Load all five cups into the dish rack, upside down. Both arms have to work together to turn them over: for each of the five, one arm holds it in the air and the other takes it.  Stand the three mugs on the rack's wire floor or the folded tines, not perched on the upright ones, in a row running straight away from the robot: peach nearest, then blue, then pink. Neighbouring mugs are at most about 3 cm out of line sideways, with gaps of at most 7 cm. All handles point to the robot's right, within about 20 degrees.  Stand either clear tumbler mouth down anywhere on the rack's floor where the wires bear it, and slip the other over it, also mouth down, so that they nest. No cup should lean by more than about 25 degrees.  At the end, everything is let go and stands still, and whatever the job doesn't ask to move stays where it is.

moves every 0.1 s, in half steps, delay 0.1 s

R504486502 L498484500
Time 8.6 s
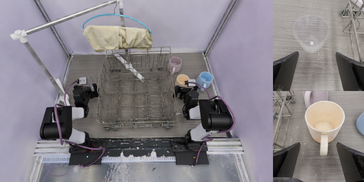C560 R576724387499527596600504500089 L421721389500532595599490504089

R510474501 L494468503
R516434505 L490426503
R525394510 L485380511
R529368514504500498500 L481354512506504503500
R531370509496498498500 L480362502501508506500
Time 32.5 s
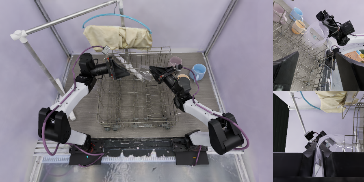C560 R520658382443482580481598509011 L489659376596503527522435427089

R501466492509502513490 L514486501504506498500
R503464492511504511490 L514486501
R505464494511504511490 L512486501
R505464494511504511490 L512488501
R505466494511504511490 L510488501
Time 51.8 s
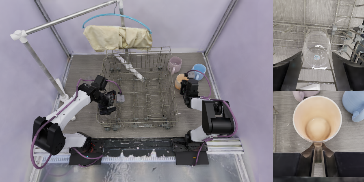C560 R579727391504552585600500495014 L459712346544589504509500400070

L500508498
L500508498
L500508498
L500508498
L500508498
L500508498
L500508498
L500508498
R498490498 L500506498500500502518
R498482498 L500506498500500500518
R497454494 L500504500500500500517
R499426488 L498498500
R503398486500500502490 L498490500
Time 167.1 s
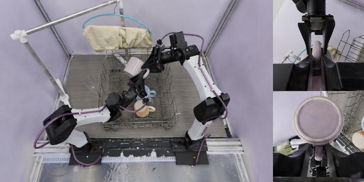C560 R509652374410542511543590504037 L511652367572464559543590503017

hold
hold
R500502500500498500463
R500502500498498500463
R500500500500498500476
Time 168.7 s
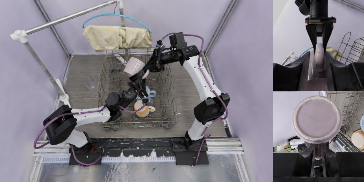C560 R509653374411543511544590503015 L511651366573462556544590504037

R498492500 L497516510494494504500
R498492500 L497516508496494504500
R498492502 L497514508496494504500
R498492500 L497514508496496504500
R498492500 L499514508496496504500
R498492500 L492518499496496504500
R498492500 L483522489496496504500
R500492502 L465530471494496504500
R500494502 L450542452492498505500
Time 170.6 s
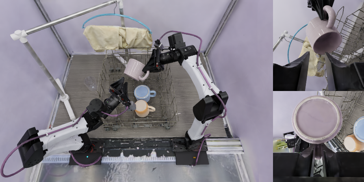C560 R509657375410543510544588519015 L485661363566483573537592488038

R512528521531490491490 L459558558452496506500
R514524519533490491490 L453538560456496500500
R514526523535490491490 L449532561453496496500
R516532523535488489490 L453534556451496496500
R514536525531490487490 L460540552453498494500
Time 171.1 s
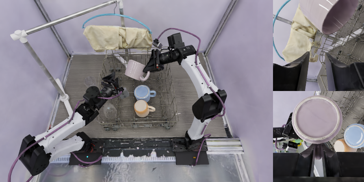C560 R510660378411544510544582536015 L472665376557502582537589472038

R516540525531490487490 L463546555451498494500
R516538525531490487490 L461550558449496492500
R518536525531490487490 L459544558449496492500
R518538525531490487490 L453538556451494488500
R518542527531490485490 L450538552453492486500
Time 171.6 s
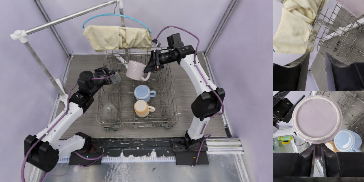C560 R511665380411545509542574552015 L460666388550518585543580458038

R518540527531492485490 L450542546452492484500
R520542526533490485490 L448546545452492482500
R520542528533490485490 L443546541450490478500
R520542524529492485490 L451546534456492480500
R520548526529490483490 L448550531454488476500
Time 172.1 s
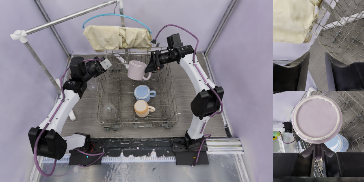C560 R512668384412546510540562568015 L446666398542532585554567449038

R522550526533488483490 L446556529452486474500
R520544524527490484490 L458552522458490478500
R522546526529490483490 L450554520458486474500
R522546526531488483490 L445558517455484472500
R522540522527492486490 L457550514462488473500
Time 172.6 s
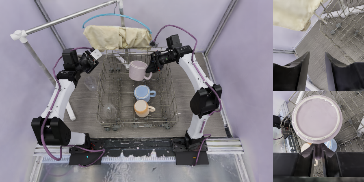C560 R514673387413547510536550578015 L436670404536543583564553444038

R522542522527490486490 L453560514461484471500
R522544524529488483490 L455576508459484469500
R522540522525490484490 L464568505463486471500
R522540522527490484490 L462580507465484469500
R522538522527490484490 L468590503467484469500
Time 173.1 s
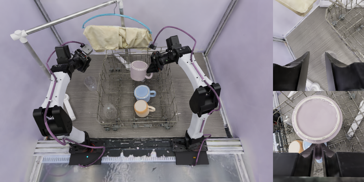C560 R515677390413549510531536588015 L424676408531553579576535446038

R522536520527490486490 L472592502469484469500
R522538520527488486490 L468604501467482467500
R522542520525488484490 L468614497467482465500
R522544520525490484490 L469616493469482465500
R522540518521492484490 L475614488471482466500
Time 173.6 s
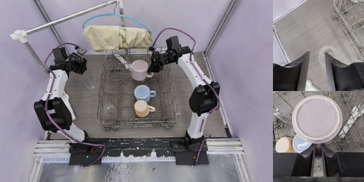C560 R516680393414550511524521595015 L416687409529560575586518452038

R521534514519494486490 L481600490475484470500
R519528512515494487490 L489584493480488474500
R519528510511496487490 L494570495484490475500
R519528508509498487490 L495566492486492477500
R519526506505500490490 L497562490486494479500
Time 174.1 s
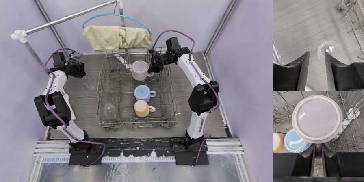C560 R517683396415551511519509598015 L410700407527566570592504461038

R518520504505500490490 L499558490488496481500
R516520505503500490490 L501556492488496481500
R516520503503500490490 L501556490488496481500
R516520503503500490490 L501556490486496481500
R516518503503502490490 L501556488486496481500
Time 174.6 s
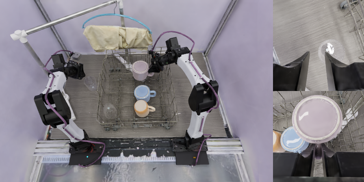C560 R518685397415552511517506598015 L408704407527566570594499465038

R516516501501502492490 L503552490489498483500
R516516501501502492490 L507546489491498485500
R516516501499504492490 L509542489491500485500
R514516499499504492490 L509540489491500485500
R510514497497502494490 L509538491491500487500
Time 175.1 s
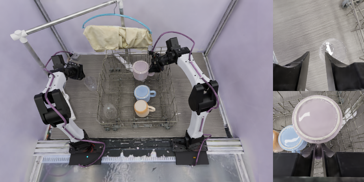C560 R519686397416553512517504599015 L407706407527567569594496467038

R506508496 L509538491491500487500
R502498496 L507536491493500489500
R501498494 L505526492495500490500
R500498496 L504508498
R500496496 L502494502
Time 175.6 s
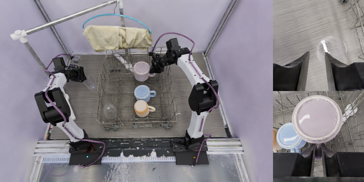C560 R520687397418555513517504598015 L408712405531569566594489468038

R500496498 L500492504
R500496498 L500494502
R500496500 L500496502
R498494500 L500496502
R498494500 L500496500
R498494500
R498494500
R498494500
R498494500
R498494500
R498496500
R498496500
R498496500
R498496500
R498496500
R498496504500500498490 L498498500
R501496506499500494490 L498500502
R503496508499500492490 L500504502
